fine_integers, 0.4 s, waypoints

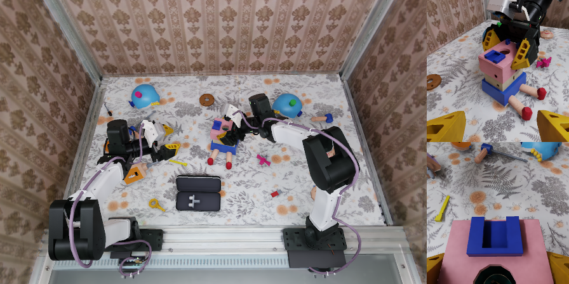R 377 -5 119, 21 84 -50, 97 -25 -1, 70. L 297 161 186, 43 -86 -27, -90 -44 -1, 56. Camera -154 6 958, 49 2 -87, 0 -100 -3
37686,-502,11898,-18119,-13957,-10425,7036,29749,16062,18602,17767,-11184,13588,5627

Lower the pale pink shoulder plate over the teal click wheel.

37730,-628,9995,-18085,-13926,-10368,2933,29776,16057,18550,17750,-11211,13544,5750
